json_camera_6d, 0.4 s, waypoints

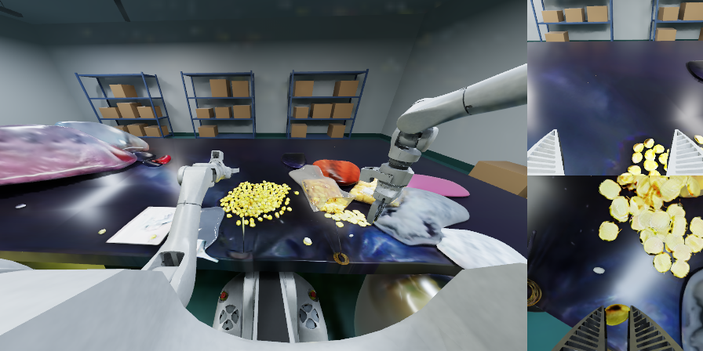R 444 178 601, 1 88 48, 85 -25 46, 24. L -210 -32 851, 0 -9 100, 100 1 0, 119. Base. Camera 566, -1 -88 -48
{"right": {"position": [0.444, 0.178, 0.601], "rotation": [-0.524, -0.405, 0.750, 0.852, -0.255, 0.457], "gripper": 0.024}, "left": {"position": [-0.210, -0.032, 0.851], "rotation": [0.008, -0.996, -0.086, 1.000, 0.009, -0.002], "gripper": 0.119}, "base": [0.000, 0.000, 0.000]}

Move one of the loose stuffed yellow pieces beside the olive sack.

{"right": {"position": [0.483, 0.217, 0.615], "rotation": [-0.497, -0.418, 0.760, 0.868, -0.241, 0.435], "gripper": 0.022}, "left": {"position": [-0.210, -0.032, 0.851], "rotation": [0.008, -0.996, -0.086, 1.000, 0.009, -0.002], "gripper": 0.119}, "base": [0.000, 0.000, 0.000]}
